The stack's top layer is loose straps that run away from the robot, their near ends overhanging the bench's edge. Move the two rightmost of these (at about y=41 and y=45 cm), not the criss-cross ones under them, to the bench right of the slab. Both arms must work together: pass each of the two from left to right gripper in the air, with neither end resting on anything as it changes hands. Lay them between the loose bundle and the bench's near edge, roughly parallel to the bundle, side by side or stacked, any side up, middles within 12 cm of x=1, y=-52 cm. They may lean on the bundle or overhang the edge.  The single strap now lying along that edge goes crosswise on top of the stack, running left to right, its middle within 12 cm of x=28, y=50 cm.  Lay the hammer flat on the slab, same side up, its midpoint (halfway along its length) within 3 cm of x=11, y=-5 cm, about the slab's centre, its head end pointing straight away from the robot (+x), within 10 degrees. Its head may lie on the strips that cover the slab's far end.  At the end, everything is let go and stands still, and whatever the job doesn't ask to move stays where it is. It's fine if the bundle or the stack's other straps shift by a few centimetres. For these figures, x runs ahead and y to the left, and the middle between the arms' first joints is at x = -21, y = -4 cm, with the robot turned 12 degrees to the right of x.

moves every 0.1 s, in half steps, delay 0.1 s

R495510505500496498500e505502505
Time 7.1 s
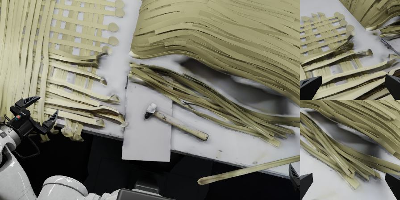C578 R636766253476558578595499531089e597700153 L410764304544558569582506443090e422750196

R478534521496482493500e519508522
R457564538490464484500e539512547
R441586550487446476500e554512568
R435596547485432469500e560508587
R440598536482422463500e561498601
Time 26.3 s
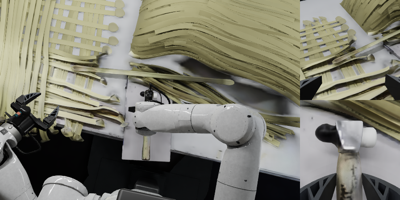C578 R501798306502595531600500494031e559685275 L411763308545555570582505444090e420749197

L523486575510500488500e462494531
L526488578507498486500e456490534
L526494582505498487500e451486539
L524504583501496485500e448482544
L520516582497492486500e449478546
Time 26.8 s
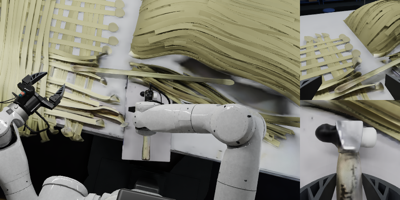C578 R501798306502595531600500494031e559685275 L417760329549543576584499446090e409747205

L515530577492490490500e449474548
L507544570486488491500e450470550
L495556562481484496500e450466550
L481570551476480501500e454462549
L469578537475480506500e457460546
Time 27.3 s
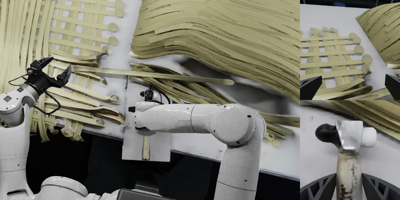C578 R501798306502595531600500494031e559685275 L418771348542547577590486459090e397740217

L454582524474478510500e460458544
L441582513472478512500e464458541
L431578503473478516500e469458537
L421570495475478518500e473460535
L421558487477480517500e477462528
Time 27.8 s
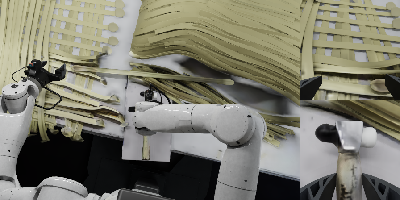C578 R501798306502595531600500494031e559685275 L403792352520568570598488483090e388730227

L424548482480480519500e483468524
L435534484485484516500e486474520
L452522486488490511500e491480514
L470512492493494508500e494488510
L487502499e497494505
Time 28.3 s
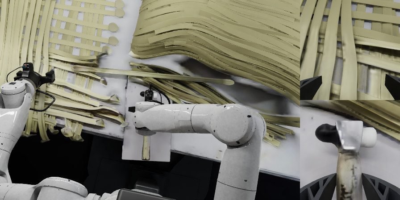C578 R501798306502595531600500494031e559685275 L388802348502579561600499498090e384723232

hold
hold
hold
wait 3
R500508508 L502508508500500500460
R500514518 L502514516500500500460
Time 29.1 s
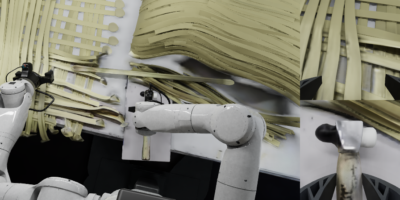C578 R501798306502595531600500494031e559685275 L387802347500580560600500499090e384722233

R500518520e512536499 L505518521500500500460
R502518520e516542498 L505518523502500500478
R502522516 L507518521502500498490
R502520518 L504520518
R500524510 L505522513
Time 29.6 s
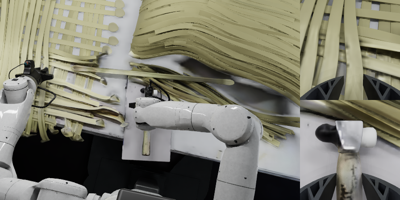C578 R501803311502595531600500494031e560692275 L386807352500580560600500499034e386726237

R499528504 L506524507
R500522500e505528497 L505522503
R502512500e511524495 L502520502
R502506500 L504514501
R500504502 L504510499
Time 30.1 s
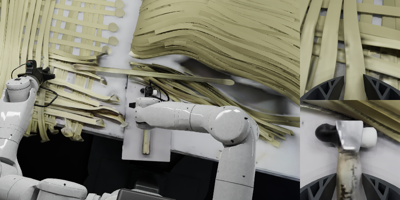C578 R501808311502595531600499494031e559697274 L386812354501579561600500499034e388729240

R500502502500500500516 L504506499500500500466
R500500502500498500516 L502504500500500500466
R502500502500498500513 L504502499500502500476
L504502499500502500476
L502502500498500500476
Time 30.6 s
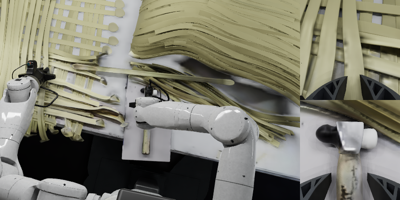C578 R501808312502595531600500495045e560698274 L387813354501579561600500499024e389729240

hold
hold
R500488500 L505492497
R500476500 L507480496
R500482500 L504482499
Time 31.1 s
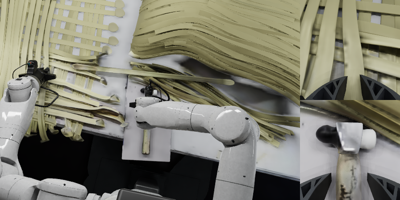C578 R501808312502595531600500495045e560697274 L387812353501580560600500499024e389729240

R500482498 L500478500
R500476498 L501474496
R498480500e514500497 L500480498
R500480500e516502497 L499482496
R500478498 L501474496496500501490
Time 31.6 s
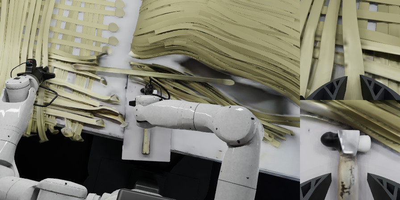C578 R501802312502595531600499495045e562695274 L388807353501580560600500499024e387727238

R498484500 L500478500
R500480502505488497500 L498478500
R502476502508474492500 L499474496496500501490
R502484502505480495500 L500478498
R505484503505480493500 L500476500
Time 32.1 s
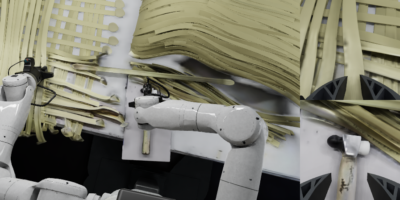C578 R501796312501594534600497506045e564691274 L388802352500582558600500499024e385724238

R505478505506472490500 L501476496496500499490
R503482503505482495500 L500480498
R502484502505482493500 L498476500e487472505
R505478505508472490500 L500472498498500500490e485466505
R503482503507480494500 L497480497
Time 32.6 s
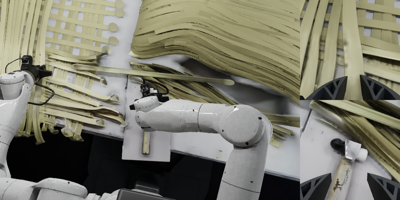C578 R502792314500592539596489525045e564685274 L388797351501583556600499500024e383721238

R504484501505482495500 L502480498496502501490
R507480505506472490500 L501474496
R505484503505482493500 L498476500
R505484503505482493500 L499480496496500501490e488466509
R505478505508472492500 L501476494494500499490e486456511
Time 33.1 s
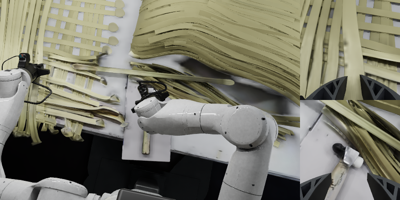C578 R503787315497590544589482543045e564679273 L388792350501584554600499499024e381716238

R505484505507482494500 L498478500
R509484502505482493500 L500480498497500503490
R507478505506472490500 L503476495
R505484505505482495500 L502476502e490460508
R507484505505482493500 L499480496496500501490e490450510
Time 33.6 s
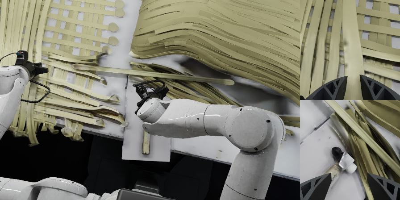C578 R503782316493587548576474559045e565673271 L389786350501585552600499500024e379710239

R507478505508472490500 L496478491492502502490
R505484505507482494500 L500482498
R507486503505482493500 L502480498
R507478505506472490500 L503476495496500501490e495468505
R507482505505482495500 L502482498e496464509
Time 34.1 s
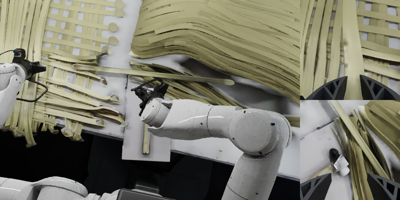C578 R504778317489586551563466570045e566668270 L388782349501587550600499499024e378703240

R507484505505482495500 L499480496
R505478505508472490500 L501476494496502501490
R507484505507484492500 L502484498e498486502
R506496501 L502494500e499484506
hold
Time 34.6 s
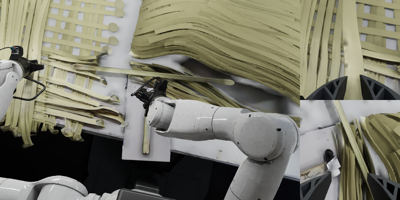C578 R505773319484583553545458579045e567662267 L388777348501588548600500499024e377699241

hold
L502496502
L502496502
hold
hold
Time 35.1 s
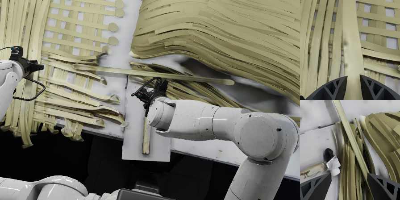C578 R505773319484583553545458579045e567662267 L388777348500588548600500499024e377698241

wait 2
R497498505500498502500e502498500
R493488516505494503500e503494497
R490474531511488504500e505488493
R485460544515482505500e506482490
R484450549520476506500e507478486
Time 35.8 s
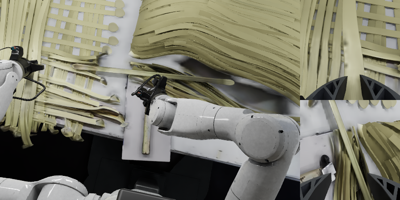C578 R504770321480581555542456580045e568661266 L388777348501588547600500499024e377698241

R483442551524470505500e509474484
R486438546523464501500e510472481
R486436540522460497500e512470479
R493436532523458493500e511470477
R500442520522456487500e511470475
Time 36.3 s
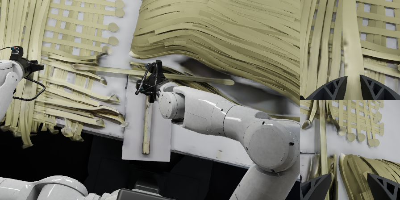C578 R498754333457568559514440579045e570654261 L388777348501588547600500499024e377698241

R511450512518454482500e510470473
R522460505517454476500e510470473
R535468500514458472500e510472473
R544476496512464469500e508476474
R551482499510468469500e509478475
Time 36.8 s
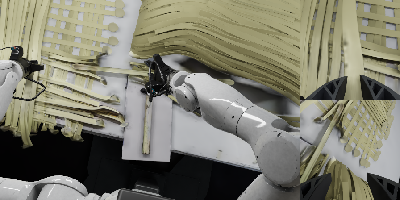C578 R502744333448570548468431565045e573647255 L388777348501588547600500499024e377698241

R549488497508472472500e506482480
R547492500507480474500e504486483
R539494500504486481500e503490487
R525494503504492489500e502494491
R511496504e502498498
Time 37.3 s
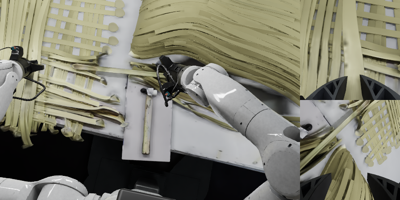C578 R512742331454578542442438553045e574643250 L388777348501588547600500499024e377698241

hold
hold
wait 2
L504502499500500498490e500498502
L516504498499500494490e500502502
L534508499500502490490e502510500
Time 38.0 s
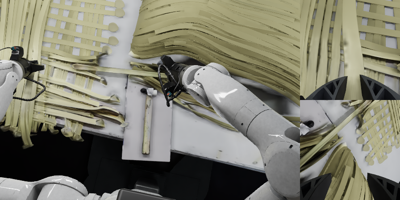C578 R514742332456579542440439552045e574642250 L389777348501588547600499499024e377698241

L553510499500504484490e502520500
L573512498499504478490e504528499
L594510500500506473490e507534503
L618502505501512469490e510538508
L636496505502514465490e513540513
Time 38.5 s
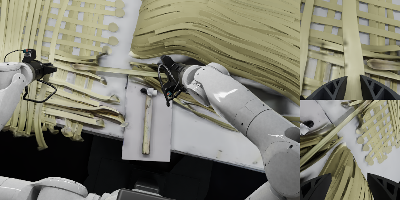C578 R514741332455579542440439551045e574642250 L407781346519587545598482494024e378704242

L655486507502518465490e517542521
L669476506502522465490e521542530
L681462503502526465490e525540538
L684448498504528464490e526534545
L682438490505530466490e529526549
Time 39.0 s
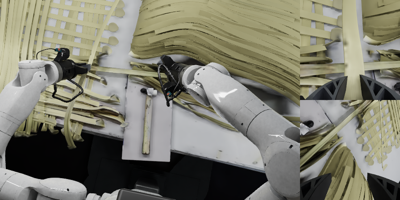C578 R514741332455579542440439551045e574642250 L443779345549578539587456479024e382713247

L675432484504532472490e530520553
L665428476505532476490e533514556
L649426469505532478490e530506553
L628432466504530483490e529500549
L605442466505526487490e526496543
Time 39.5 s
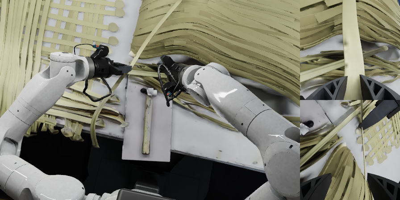C578 R514741332455579542440439551045e574642250 L488762338576562521564437456024e390717260

L583452469504522489490e522492536
L560464476503516493490e516492527
L536476488503510497490e510496516
L515488495e504498507
L506496499
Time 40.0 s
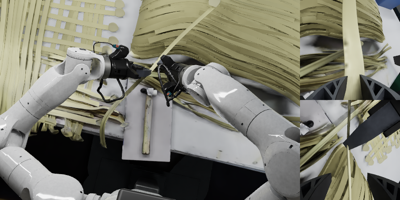C578 R514741332455579542440439551045e574642250 L503754332582556510552434446024e394716267

hold
hold
hold
R497506503500500500487 L505494497
R493512506500500500487 L507490494
R493514506500500500492 L507488494
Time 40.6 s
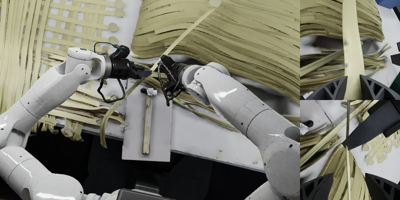C578 R514742332455579542440439552040e574642250 L504753331582557510552435445024e395716268

R495510503 L504490499e495480505
R495508503 L504490499e493476506
R493510504 L500490500
R493510504 L502490500
R493510504 L502492500
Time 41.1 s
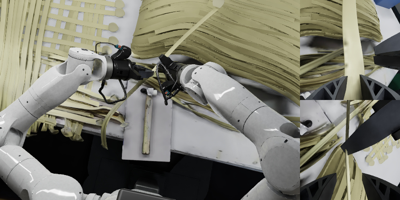C578 R512744333455579542440439552032e573644252 L505751330582556510552434445024e394713268

R495508503 L503492497
R495508503 L502492498
R495508503 L502492500e495480503
R495508503 L502492502e495478505
R495506503 L500492500
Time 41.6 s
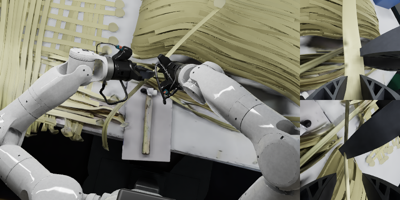C578 R511746334455579542440439552032e572645254 L506750329582556510552434445024e393711269

R495506503 L502492500
R495508503 L502494500
R494508501 L502494500
R494506501 L500496500
R495506503 Le497484503
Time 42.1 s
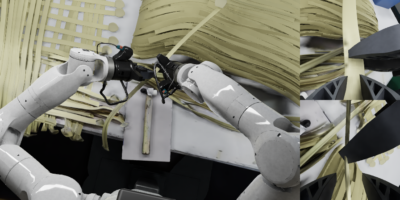C578 R511748335455579542440439552032e572646255 L507749328582557510552434445024e393709269

R495506503 L498498502e497484503
R496504501 L499496504
R496504501 L501496504
R496502501500500500467
R498502498500500500467
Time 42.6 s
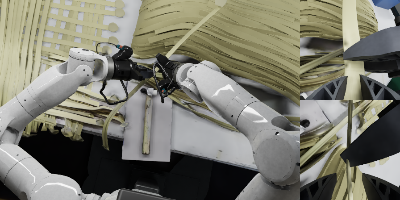C578 R510748336455579542440439552025e571647256 L507748329582556510552435445024e393708270

R498502498500500500482
hold
hold
hold
hold
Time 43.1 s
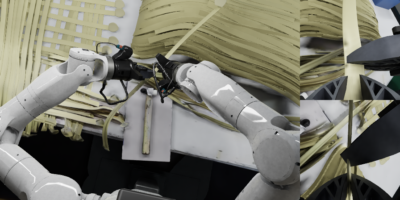C578 R510749336456579543440439552003e571647256 L507748329582556510552434445024e393708270

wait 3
L500498500500500500514
L500498500500500500512
L500500500500500500509
R506502501
R506502501
R504502501
R504500501 L489492498
R504500501 L481486498
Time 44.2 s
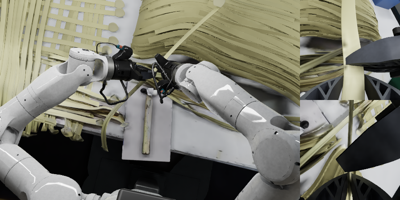C578 R509749336455579542440438552003e571647256 L506748329582556510552434445035e393707269

L473482500
L473482498
L482488500
L492496502
hold
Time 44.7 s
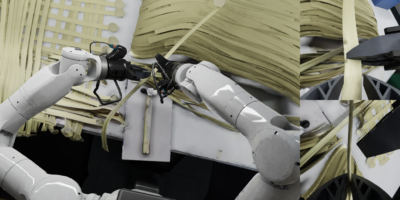C578 R510749336455579542440439552003e572647256 L502745328582556510552434445035e390705267

hold
R532510507496508499497e508504500
R620542514484530493497e534518497
R731586506466556487497e568534491
R815624463449578485497e592552482
R703582463467552491497e561534487
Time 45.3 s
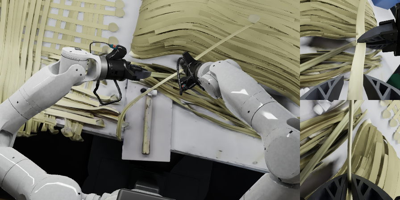C578 R534757337468586540450449570003e578650255 L502745328582556510552434445035e390705267

R712594410461556492497e563540478
R772626323437578493497e584558463
R703596361454556496497e563546470
R653576341457550499497e554542468
R656578281445562502497e560548456
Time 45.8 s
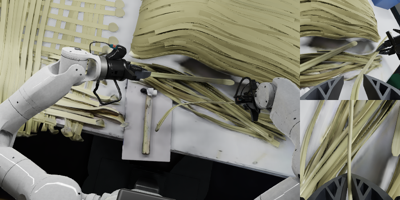C578 R598785306491599506501494600003e597663248 L502745328582556510552434445035e390705267

R613560334461544500497e544536466
R563534376472530502497e529528473
R543522400476526503497e522522479
R530518432486516501497e513514487
R504502491
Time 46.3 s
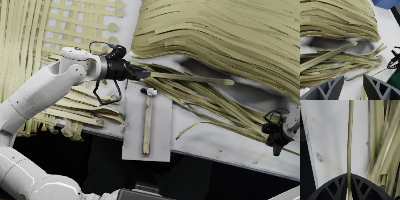C578 R620797268487597479533525591003e606671240 L502745328582556510552434445035e390705267

R499500504
hold
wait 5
L493508508500496500500e498498498
L472532529499488504500e495494495
L439566557501478512500e492490492
